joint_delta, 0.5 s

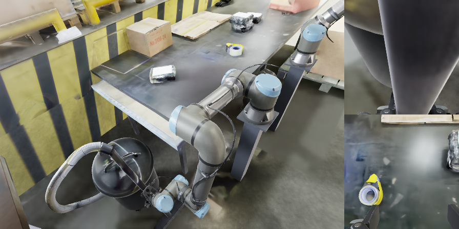R joints -73 -54 -110 -78 83 15, 372 -388 428, 50 1 -87, 1 -100 -1, 88. L joints 1 -173 -78 -19 54 85, 284 979 -368, 61 -1 -79, 8 -99 7, 35. Camera -184 1078 753, 54 -44 -72, -72 -69 -12

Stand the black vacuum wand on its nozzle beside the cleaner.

L486488517499521482465
